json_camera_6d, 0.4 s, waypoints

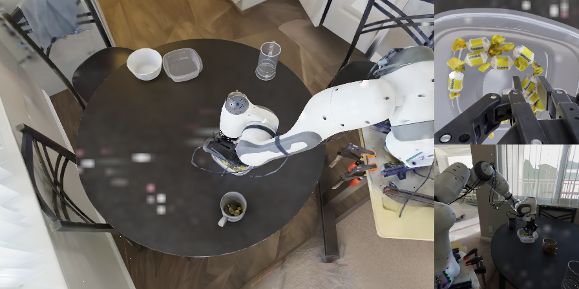R 44 33 1128, -5 43 90, -88 -45 17, 24. Camera 1053, -1 -46 -89
{"arm": {"position": [0.044, 0.033, 1.128], "rotation": [-0.480, 0.780, -0.401, -0.876, -0.450, 0.173], "gripper": 0.024}}

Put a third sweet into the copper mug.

{"arm": {"position": [0.042, 0.035, 1.131], "rotation": [-0.486, 0.777, -0.400, -0.873, -0.456, 0.174], "gripper": 0.024}}
